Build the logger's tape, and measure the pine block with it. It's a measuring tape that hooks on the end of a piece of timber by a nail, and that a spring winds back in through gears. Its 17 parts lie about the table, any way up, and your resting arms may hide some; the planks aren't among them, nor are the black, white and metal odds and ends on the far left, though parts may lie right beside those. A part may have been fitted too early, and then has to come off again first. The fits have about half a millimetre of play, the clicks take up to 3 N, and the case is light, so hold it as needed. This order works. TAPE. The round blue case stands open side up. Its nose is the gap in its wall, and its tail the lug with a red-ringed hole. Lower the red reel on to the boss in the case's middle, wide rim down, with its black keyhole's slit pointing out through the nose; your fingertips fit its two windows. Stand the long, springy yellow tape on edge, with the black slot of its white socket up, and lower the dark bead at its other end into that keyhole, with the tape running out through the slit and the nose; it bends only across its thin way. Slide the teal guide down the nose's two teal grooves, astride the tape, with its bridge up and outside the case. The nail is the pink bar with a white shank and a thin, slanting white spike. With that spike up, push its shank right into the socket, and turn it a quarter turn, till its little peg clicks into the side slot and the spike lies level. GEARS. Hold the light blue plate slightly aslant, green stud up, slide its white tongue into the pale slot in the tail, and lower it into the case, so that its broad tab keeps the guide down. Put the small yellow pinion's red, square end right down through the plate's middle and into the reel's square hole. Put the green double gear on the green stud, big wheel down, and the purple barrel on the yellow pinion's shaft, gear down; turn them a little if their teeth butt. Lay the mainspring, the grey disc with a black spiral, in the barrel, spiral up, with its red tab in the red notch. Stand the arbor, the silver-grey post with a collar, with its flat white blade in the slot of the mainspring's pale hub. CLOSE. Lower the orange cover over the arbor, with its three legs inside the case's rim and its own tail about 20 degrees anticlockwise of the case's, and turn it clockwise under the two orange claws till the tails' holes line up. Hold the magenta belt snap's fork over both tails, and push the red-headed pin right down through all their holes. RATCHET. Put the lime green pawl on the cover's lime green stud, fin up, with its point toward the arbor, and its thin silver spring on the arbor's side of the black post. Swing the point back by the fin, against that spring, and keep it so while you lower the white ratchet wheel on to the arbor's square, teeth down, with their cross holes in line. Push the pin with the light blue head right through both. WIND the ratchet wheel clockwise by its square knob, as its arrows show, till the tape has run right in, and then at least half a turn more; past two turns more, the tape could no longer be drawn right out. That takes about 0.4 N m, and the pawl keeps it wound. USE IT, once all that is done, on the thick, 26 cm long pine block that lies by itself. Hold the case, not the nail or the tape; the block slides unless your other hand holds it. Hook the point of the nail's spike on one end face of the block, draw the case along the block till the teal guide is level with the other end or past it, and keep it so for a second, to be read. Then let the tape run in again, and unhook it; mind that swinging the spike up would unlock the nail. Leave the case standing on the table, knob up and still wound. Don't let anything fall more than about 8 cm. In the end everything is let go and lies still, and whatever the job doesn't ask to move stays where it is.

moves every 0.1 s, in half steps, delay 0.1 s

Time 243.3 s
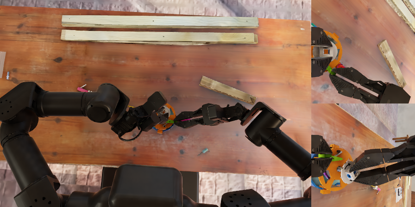C577 R520760290417556490488500599007e621694227 L508751298541586530557501418021e396692283

hold
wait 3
L498504498500492500490
L494506497500486500490
L493510491498488500490
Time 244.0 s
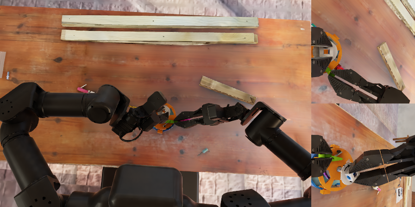C577 R520760290418556490488500599007e621694227 L507752298540586532560501420021e396693283

L493508493500488500490
L495506494500494500490
L497504492
hold
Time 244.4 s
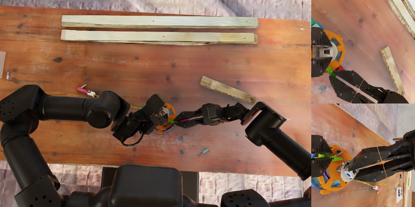C577 R520760290418556490488500599007e621694227 L507753297538586534565501424021e396695282

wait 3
L500502500
L500504500
L500506500
L500506500
L500506500
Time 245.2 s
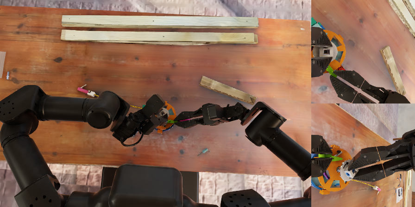C577 R520760290418556490488500599007e621694227 L506754297538586534565501424021e396695282

L500506500
L500506502
L500506502
L500506502
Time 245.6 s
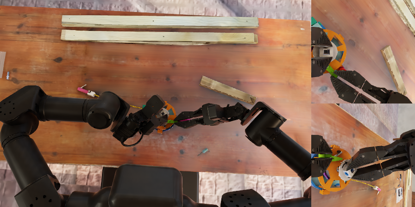C577 R520760290418556490488500599007e621694227 L506755297538586534565501424021e396695282

L500506500
L500506500
L500506500
L500506502
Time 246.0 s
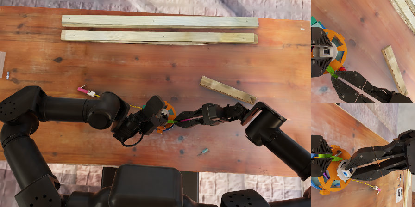C577 R520760290418556490488500599007e621694227 L506756297538586534565501424021e396696282

L500506502
L500506502
L500506500
L500506500
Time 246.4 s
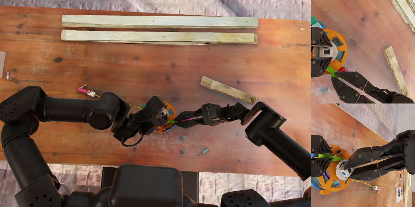C577 R520760290418556490488500599007e621694227 L506757297538586534565501424021e396696281

L500506500
L500506502
L500506502
L500506502
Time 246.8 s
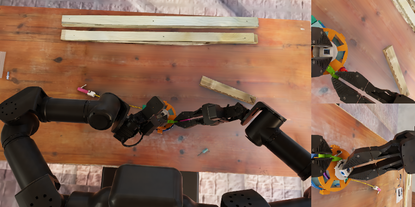C577 R520760290418556490488500599007e621694227 L506758297538586534565501424021e396697281

L500506500
L500506500
L500506500
L500506500
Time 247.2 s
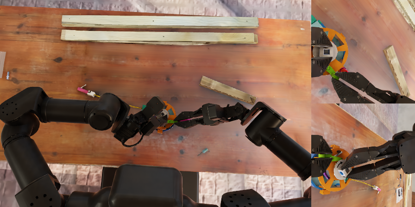C577 R520760290418556490488500599007e621694227 L506759297538586534565501424021e396698281

hold
hold
hold
hold
R500500500500500500514 L500500502500498500514
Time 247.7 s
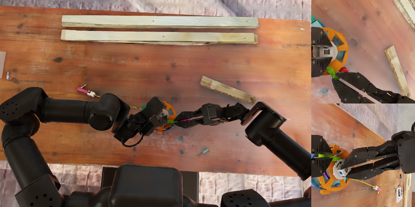C577 R520760290418556490488500599007e621694227 L506760297538586534565501424021e396698281

R500500500500500500511 L500500502500498500512
R500500502500502500508 L500500500500500500510
hold
hold
